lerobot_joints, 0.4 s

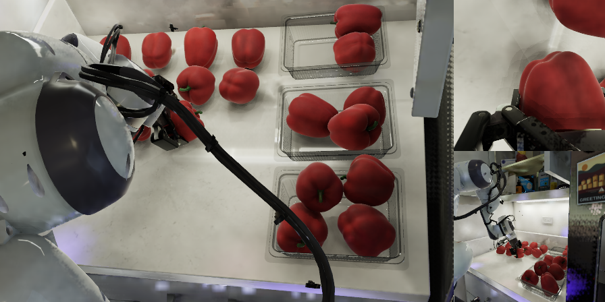R joints 24 22 -13 -121 -31 151 125, 618 77 37, 25 -28 -93, 97 7 24, 79. Camera -34 -200 848, 57 18 -80, 1 -98 -21
{"j1.pos": 23.5, "j2.pos": 21.8, "j3.pos": -13.2, "j4.pos": -121.4, "j5.pos": -31.1, "j6.pos": 150.7, "j7.pos": 124.8, "grip.pos": 90}

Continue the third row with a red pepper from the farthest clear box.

{"j1.pos": 24.9, "j2.pos": 24.0, "j3.pos": -14.8, "j4.pos": -121.0, "j5.pos": -34.0, "j6.pos": 153.3, "j7.pos": 128.8, "grip.pos": 100}
